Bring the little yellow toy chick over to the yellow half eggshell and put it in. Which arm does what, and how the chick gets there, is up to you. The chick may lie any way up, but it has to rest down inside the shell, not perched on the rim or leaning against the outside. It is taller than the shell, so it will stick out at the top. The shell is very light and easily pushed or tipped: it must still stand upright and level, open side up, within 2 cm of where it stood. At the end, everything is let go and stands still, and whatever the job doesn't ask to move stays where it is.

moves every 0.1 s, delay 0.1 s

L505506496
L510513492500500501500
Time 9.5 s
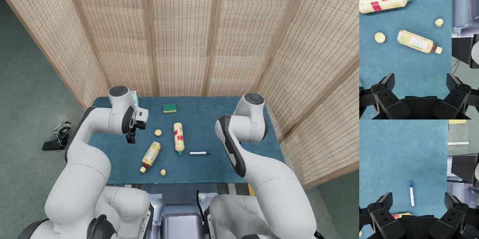C557 R571714360500600502495502400085e564631240 L447715366501600499493499400085e439631248

L518522486
L526530481501500502500
L532536476501499502500
L534537474502499502500
L530532475502499502500
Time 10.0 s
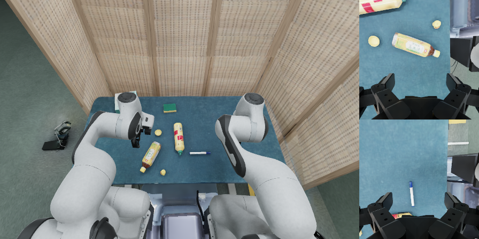C557 R571714360500600502495502400085e564631240 L453723362498600497492497400085e439631248

L528532476503499502500
L528533476503498501500
L528534476503498501500
L528537475502498502500
L528538475502498502500
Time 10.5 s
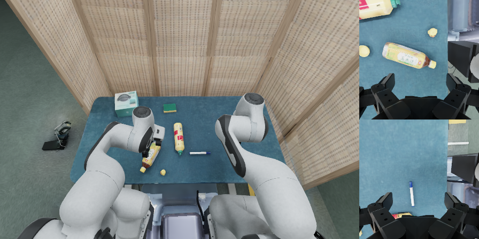C557 R571714360500600502495502400085e564631240 L463735355494600499492498400085e438633246

L527538476
L526540478501499502500
L526543479
L524542481500499502500
L523544482
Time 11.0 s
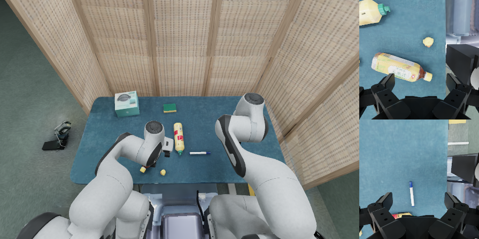C557 R571714360500600502495502400085e564631240 L471747347491600502492501400085e438632247

L521543484498498502500
L519540486498498502500
L516536488498498501500
L514532489497498500500
L512527490497498500500
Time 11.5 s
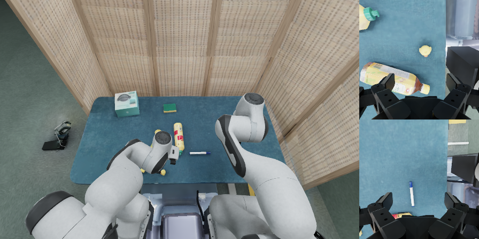C557 R571714360500600502495502400085e564631240 L476759344488599503492502400085e441628256

L510523491
L508519492
L507517493
L506516494
L506517494
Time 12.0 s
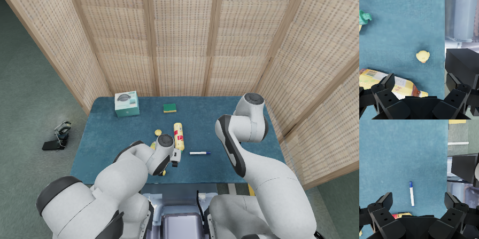C557 R571714360500600502495502400085e564631240 L478764342488599501492500400085e444626263

L505517494
L503515495
L502512495
L501510496
L501508497
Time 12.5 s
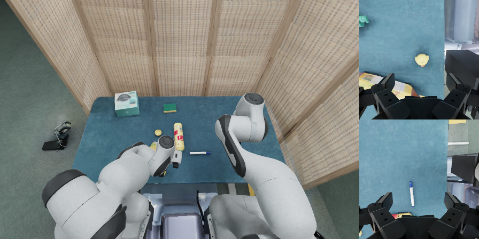C557 R571714360500600502495502400085e564631240 L480767342488599501492500400085e446625267

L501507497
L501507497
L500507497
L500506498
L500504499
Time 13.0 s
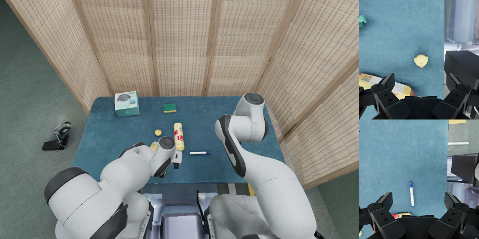C557 R571714360500600502495502400085e564631240 L480768341488599501493500400085e446624268

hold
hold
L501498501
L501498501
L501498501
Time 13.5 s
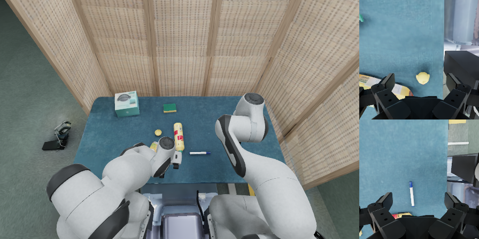C557 R571714360500600502495502400085e564631240 L480770341488599500493499400085e447624270

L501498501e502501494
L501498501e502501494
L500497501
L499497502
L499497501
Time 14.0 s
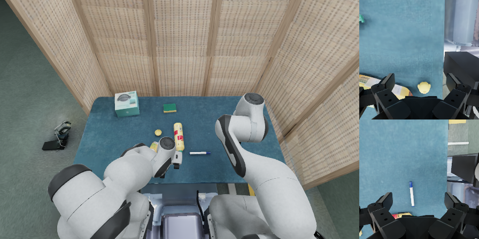C557 R571714360500600502495502400085e564631240 L480770341488599500494499400085e448624269

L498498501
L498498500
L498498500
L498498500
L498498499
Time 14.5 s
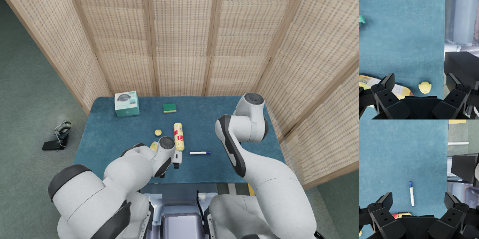C557 R571714360500600502495502400085e564631240 L480769341489599500493499400085e448624269

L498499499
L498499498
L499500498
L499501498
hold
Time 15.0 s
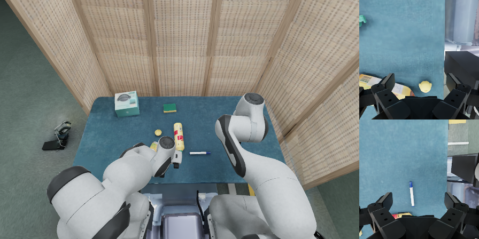C557 R571714360500600502495502400085e564631240 L480769341488599500493499400085e448624268

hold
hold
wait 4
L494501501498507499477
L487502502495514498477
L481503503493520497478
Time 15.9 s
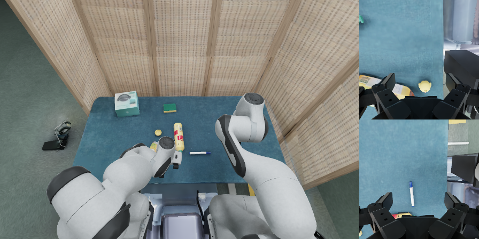C557 R571714360500600502495502400085e564631240 L479769341488599500489498401076e448625268

L475503504491521496493
L474503504491522496500
L474503504490522496500
L476503503490523496500
L477503503490522496500
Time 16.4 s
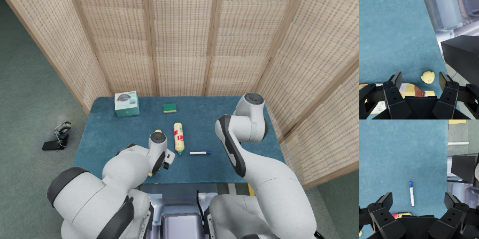C557 R571714360500600502495502400085e564631240 L471770342492599492461489408062e449624269

L484503503492516497500
L485504503493514498500
L486505504493514499500
L486505504493514499500
L488506505493511499500
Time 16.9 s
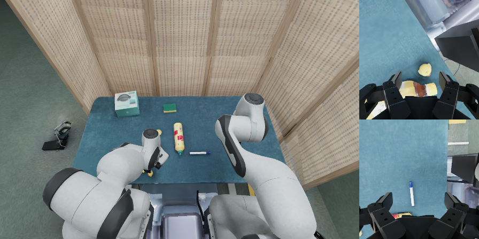C557 R571714360500600502495502400085e564631240 L465770342494599486443486419062e448624271

L489506505493510500500
L490506506493510500500
L490506506493511500500
L490506507493511499500
L492506506494508500500
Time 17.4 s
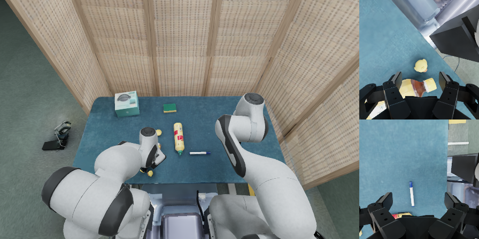C557 R571714360500600502495502400085e564631240 L462770342494598483432483428062e447624272

L494506506495504500500
L496506506496502501500
L497505506496502501500
L497505506496502501500
L496505505496501501500
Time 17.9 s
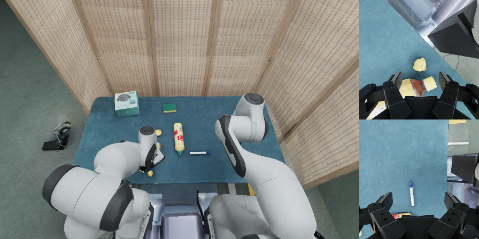C557 R571714360500600502495502400085e564631240 L461770342494598481429482432062e447623275

L497505504497501501500
L498505502
L500504500
L501503499
hold
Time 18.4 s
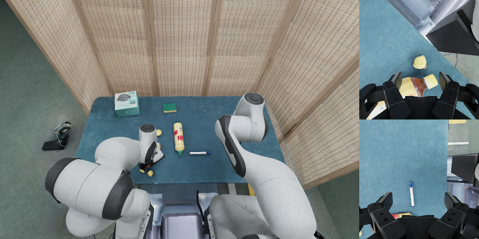C557 R571714360500600502495502400085e564631240 L460772343493597478428480433062e447623280

hold
hold
L499498500
L499498500
L499498500
L499498500
L499498500
L499498500
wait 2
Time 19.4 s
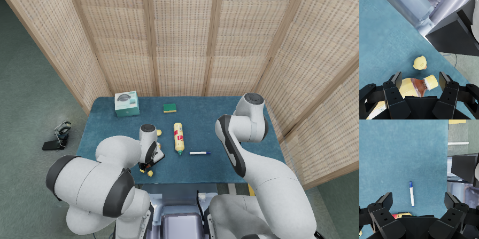C557 R571714360500600502495502400085e564631240 L460772343493597478429479433062e447623281

hold
L500500498
L500501498
hold
hold
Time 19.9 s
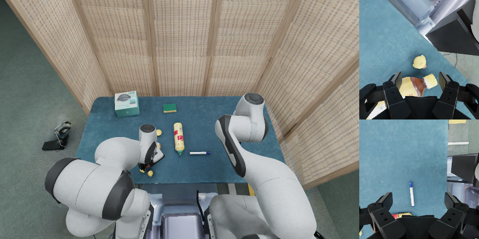C557 R571714360500600502495502400085e564631240 L460772343492597479429480433062e447623279

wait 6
L501505497
L502511495
L502518492
L502524490
L503527490
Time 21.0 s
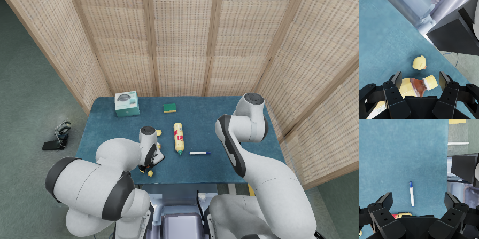C557 R571714360500600502495502400085e564631240 L460773342492598481429481433062e448623280

L503527491497499499500
L503522494496499499500
L503519495496499499500
L502517497497500499500
L501515499
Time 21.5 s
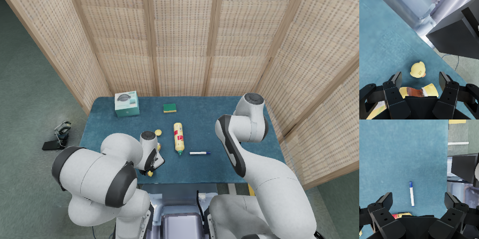C557 R571714360500600502495502400085e564631240 L460780339492598480429481433062e448623287

L501515499
L500514498
L500513498
L499513498
L499512499
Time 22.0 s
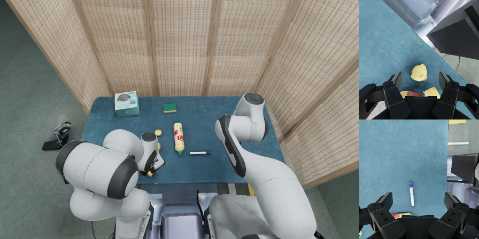C557 R571714360500600502495502400085e564631240 L461782339492598481428481433062e449623292

L498512499
L498512499
L498512499497498499500
L497511499497498499500
L498510499498499499493
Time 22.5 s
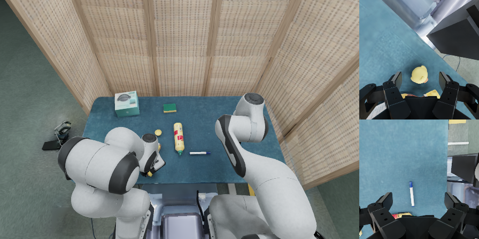C557 R571714360500600502495502400085e564631240 L461784339492598480428481433062e449624295

L498509500498499500493
L498508500498499500494
L498507500
L498507500498498499500
L499506501
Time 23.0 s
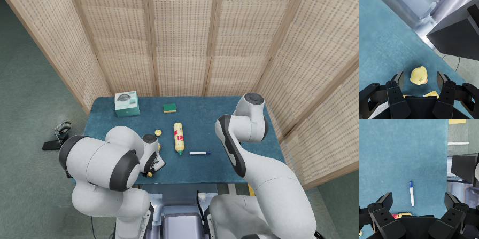C557 R571714360500600502495502400085e564631240 L460785338492598480428480433055e449624296

L500505501
L501503502
L502501503
L501499503
L500498502500501500495
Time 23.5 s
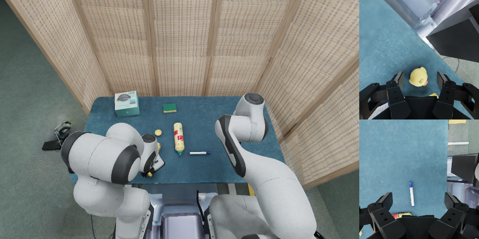C557 R571714360500600502495502400085e564631240 L460787338493597478430480432055e449624300

L499498500500501500495
L499498499500501500495
L499499499
L499499499
L499499499
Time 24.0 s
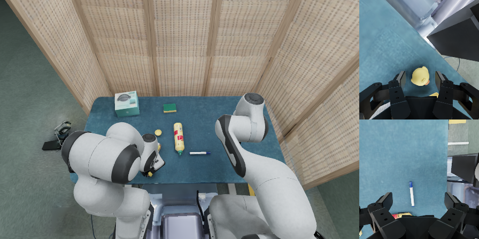C557 R571714360500600502495502400085e564631240 L460787339493597479429480432050e449625300

L499499499
L499499499
L499499499
L499499499
L499499499500500500460
L499499499500500500460
L499499499500500500460
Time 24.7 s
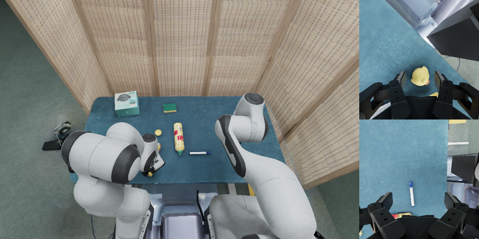C557 R571714360500600502495502400085e564631240 L460787339493597479429480433041e449625300

L499499499500500500467
L499499499500500500471
L499499499500500500471
L499499499500500500471
L499499499
L499499499
L499499499
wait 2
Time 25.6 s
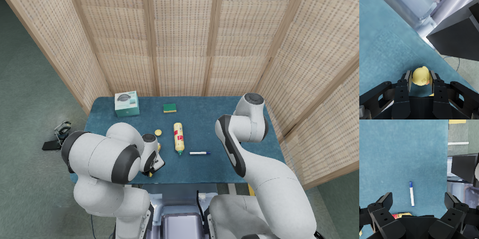C557 R571714360500600502495502400085e564631240 L460787338493597478428480433029e449625300

hold
hold
hold
hold
hold
hold
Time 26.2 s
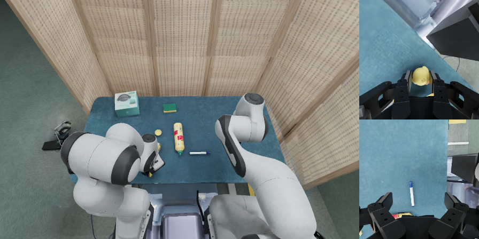C557 R571714360500600502495502400085e564631240 L460786338493597479428480433029e449624299

hold
L501491501
L502483502
L503470504
L505459507
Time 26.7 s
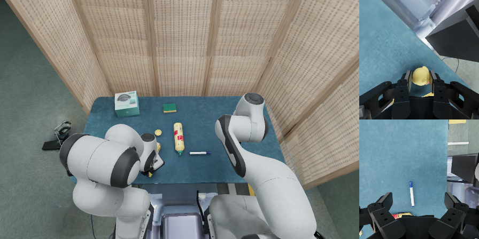C557 R571714360500600502495502400085e564631240 L460785338494597477429479433029e448624296

L507448514
L508442520
L508449530503500500490
L509460538503500500490
L508473541502500499490
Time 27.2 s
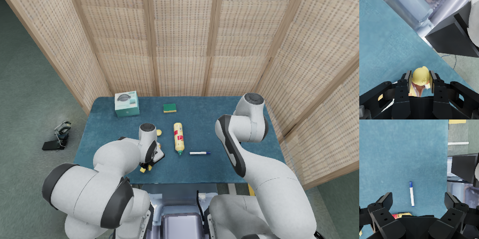C557 R571714360500600502495502400085e564631240 L461767344493597479429480432029e447623275

L506487545502501499490
L503497549502501500490
L500504551502501501490
L500509555502500501490
L501513558502500500490
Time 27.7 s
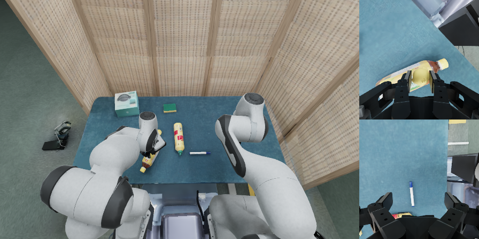C557 R571714360500600502495502400085e564631240 L463758358496599485428487431029e447623276

L502514559502500500490
L502515560503500500490
L502515561503500500490
L502514560504500500490
L502515560504500500490
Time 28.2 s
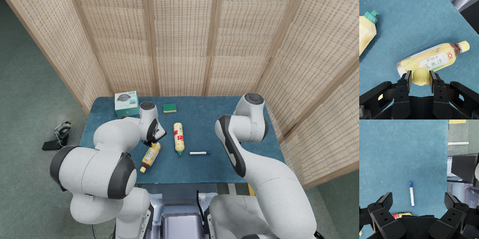C557 R571714360500600502495502400085e564631240 L464758376498599490428492431029e447623291

L502517560504500500490
L502518557504500500490
L502521556504500500490
L502523552504499500490
L502524547503499500490
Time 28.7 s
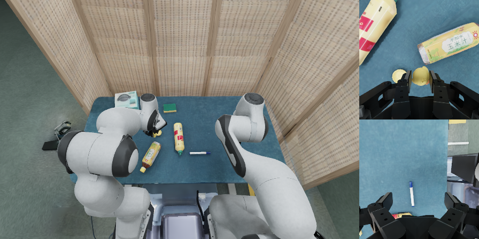C557 R571714360500600502495502400085e564631240 L465759394500600496428497431029e446625304

L501525541
L501524536502499501490
L501523531
L500521527
L500519523502499502490
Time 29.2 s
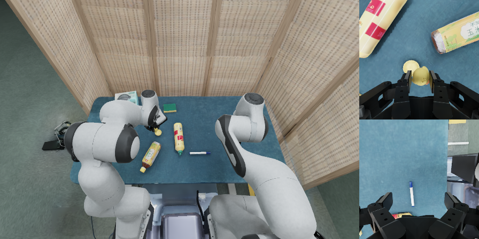C557 R571714360500600502495502400085e564631240 L466763404502600498427500432029e445628314

L500518521502498502490
L500518520502498502490
L500519519
L500519520
L500518517
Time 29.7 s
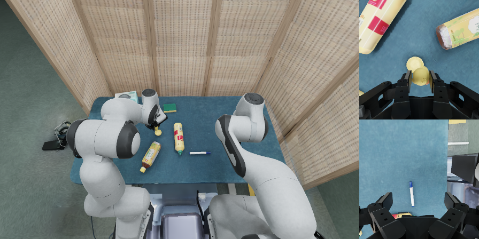C557 R571714360500600502495502400085e564631240 L466764407501600498427500432029e445630317

L500517515
L500516513
L500515512
L500514511
L501513509
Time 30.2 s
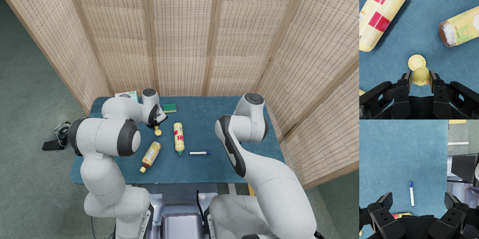C557 R571714360500600502495502400085e564631240 L466766409501600499427500431029e445631320

L501511507
L500506504
L500501502
L499498500
L499496499
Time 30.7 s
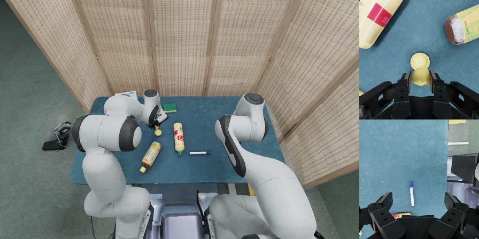C557 R571714360500600502495502400085e564631240 L466770412500600499428500430029e445633324

L499496498
L499496497
L499497497
L499497497
L499497497
L499497497
L499497497
L499498496
L499499496
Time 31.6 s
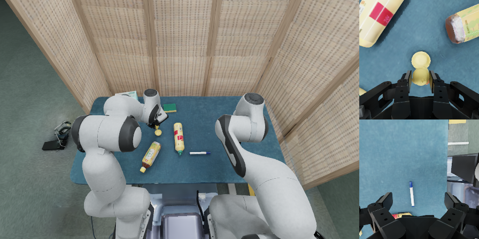C557 R571714360500600502495502400085e564631240 L466769412500600500428500430029e445633324

L499500496
L500501497
hold
hold
hold
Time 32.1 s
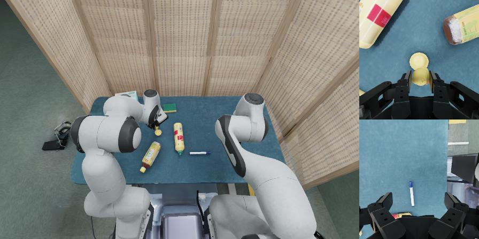C557 R571714360500600502495502400085e564631240 L466769411500600500428500430029e445632323

hold
L503507500
L506515498
L507523498
L509529499
L510528501
L509527504
L507525505
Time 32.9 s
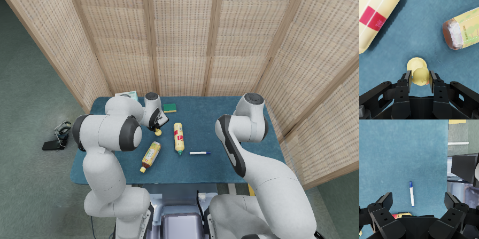C557 R571714360500600502495502400085e564631240 L467774409499600499428499430029e445634325

L505520507
L504517507
L504516507
L504515508
L504515508
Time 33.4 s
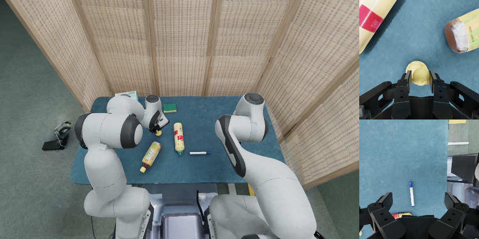C557 R571714360500600502495502400085e564631240 L467778408499600499428499430029e445635328

L504515508
L504515508
L504515508
L505515508
L505515508
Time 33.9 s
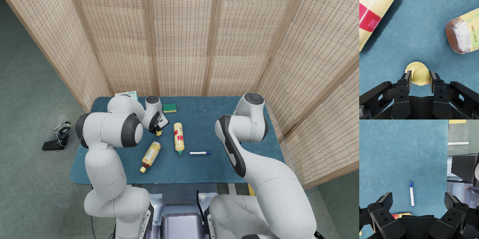C557 R571714360500600502495502400085e564631240 L467780408499600499428499430029e445636329

L505514508
L504513508
L504511509
L504510509
L504510509
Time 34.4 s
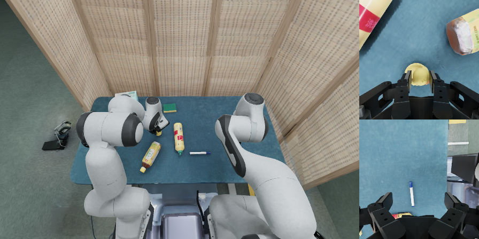C557 R571714360500600502495502400085e564631240 L467781408499600499428499430029e445637330

L504510509
L504509508
L503507506
L502504504
L501501502
